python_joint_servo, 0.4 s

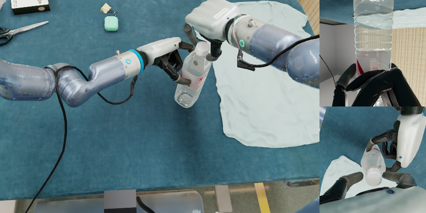R joints 71 -46 4 -122 -24 45 -54, 428 -183 220, 0 0 -100, 86 51 0, 37, tips -3 95 121, -14 129 144, -27 84 109, -35 82 78, -49 87 64. L joints -82 -111 -15 -46 76 31 -46, 434 -175 127, -41 -90 -13, 91 -41 0, 58, tips 26 82 128, 44 132 145, 49 71 97, 49 79 70, 61 81 55. Camera -3 2 722, 49 -13 -86, -8 -99 11
right.servo_j([1.232, -0.798, 0.062, -2.122, -0.410, 0.782, -0.940])
right.gripper.move(0.037)
right.move_thumb(-0.003, 0.095, 0.121)
right.move_index(-0.014, 0.129, 0.144)
right.move_middle(-0.027, 0.084, 0.109)
right.move_ring(-0.035, 0.082, 0.078)
right.move_little(-0.049, 0.087, 0.064)
left.servo_j([-1.426, -1.931, -0.261, -0.797, 1.325, 0.546, -0.807])
left.gripper.move(0.058)
left.move_thumb(0.026, 0.082, 0.128)
left.move_index(0.044, 0.132, 0.145)
left.move_middle(0.049, 0.071, 0.097)
left.move_ring(0.049, 0.079, 0.070)
left.move_little(0.061, 0.081, 0.055)

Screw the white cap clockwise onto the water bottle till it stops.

right.servo_j([1.238, -0.800, 0.061, -2.125, -0.403, 0.791, -0.946])
right.gripper.move(0.025)
right.move_thumb(-0.003, 0.096, 0.119)
right.move_index(-0.014, 0.125, 0.143)
left.servo_j([-1.426, -1.931, -0.261, -0.797, 1.327, 0.546, -0.807])
left.gripper.move(0.012)
left.move_thumb(0.026, 0.081, 0.129)
